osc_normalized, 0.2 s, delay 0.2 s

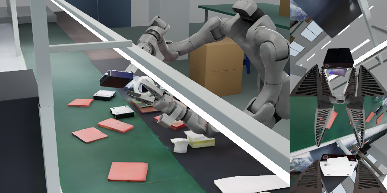R 650 124 362, 66 57 -49, -23 77 59, 112. L 620 152 317, 82 -18 54, -22 77 59, 119. Camera 1116 1653 832, -32 -89 -33, -94 34 0

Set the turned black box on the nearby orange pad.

[-0.005, 0.005, -0.003, 0.000, 0.000, 0.000, -0.19, -0.001, -0.002, -0.002, 0.000, 0.000, 0.000, -0.99]
